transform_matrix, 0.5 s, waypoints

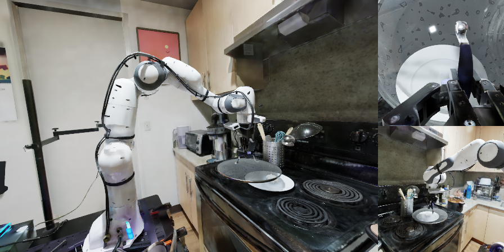R 600 -102 149, -1 0 -100, 37 93 0, 19. Camera 12 -668 395, 43 90 -9, 90 -43 -7
matrix: -0.927 0.375 -0.008 0.600 0.375 0.927 0.001 -0.102 0.008 -0.002 -1.000 0.149; gripper: 0.019

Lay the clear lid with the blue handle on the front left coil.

matrix: -0.921 0.390 -0.003 0.631 0.390 0.921 -0.003 0.105 0.001 -0.004 -1.000 0.143; gripper: 0.000
